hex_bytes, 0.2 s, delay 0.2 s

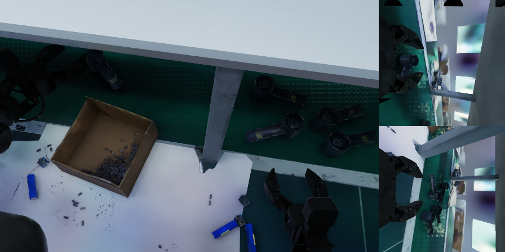R 257 689 218, 4 44 90, 100 -4 -2, 82. L -342 641 579, 47 18 86, 88 0 -48, 82. Camera 770, 0 89 45, 100 0 0

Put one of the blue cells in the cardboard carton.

67D65564E8BC5ED7A93CC8008008008008008003D3
